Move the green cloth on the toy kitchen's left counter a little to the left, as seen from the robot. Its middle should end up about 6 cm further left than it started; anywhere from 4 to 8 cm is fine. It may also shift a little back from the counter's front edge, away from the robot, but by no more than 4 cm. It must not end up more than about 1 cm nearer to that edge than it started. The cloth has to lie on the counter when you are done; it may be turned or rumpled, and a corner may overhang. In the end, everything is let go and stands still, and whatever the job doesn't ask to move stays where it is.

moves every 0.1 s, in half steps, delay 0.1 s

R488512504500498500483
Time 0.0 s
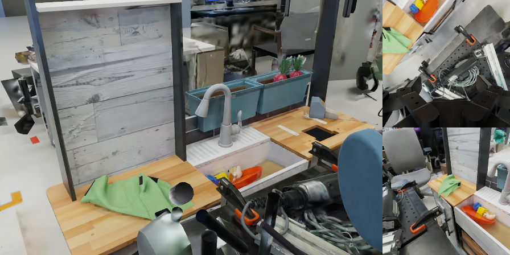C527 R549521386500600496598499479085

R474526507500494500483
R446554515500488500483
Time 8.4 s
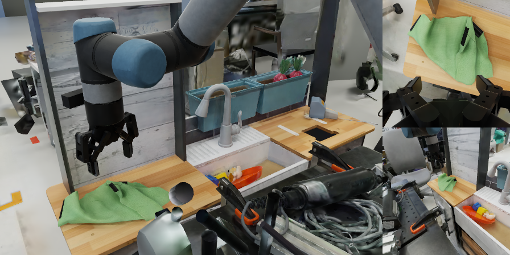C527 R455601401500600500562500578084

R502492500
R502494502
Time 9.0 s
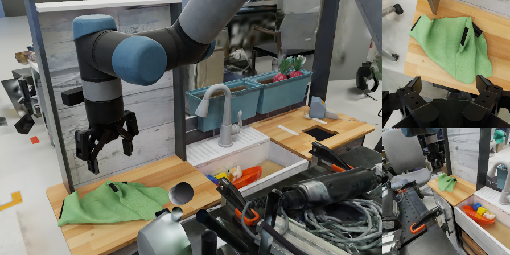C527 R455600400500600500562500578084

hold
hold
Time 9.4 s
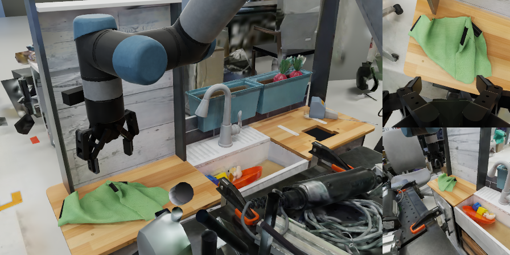C527 R455600401500600500562500578084

hold
hold
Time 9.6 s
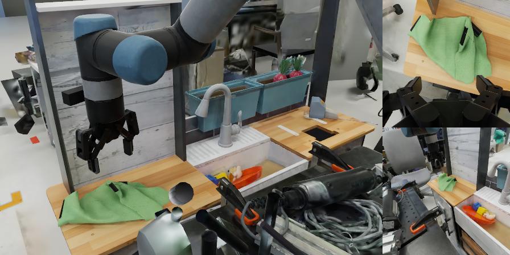C527 R455600401500600500562500578084

hold
hold
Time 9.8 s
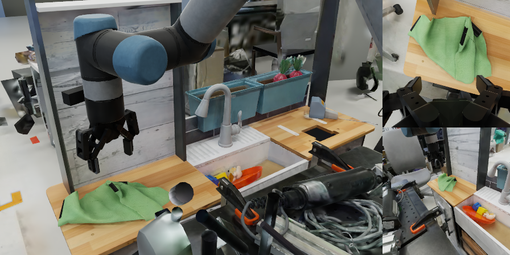C527 R455600401500600500562500578084

hold
hold
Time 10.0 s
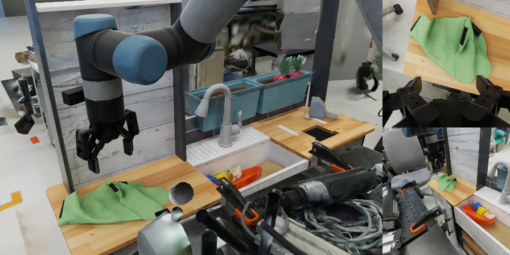C527 R455600401500600500562500578084

hold
hold
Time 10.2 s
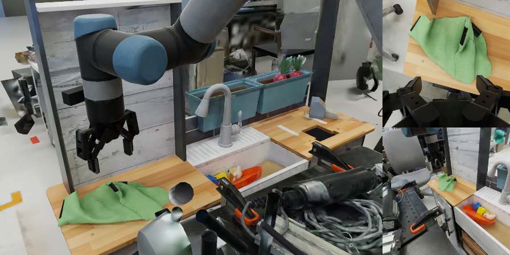C527 R455600401500600500562500578084

done
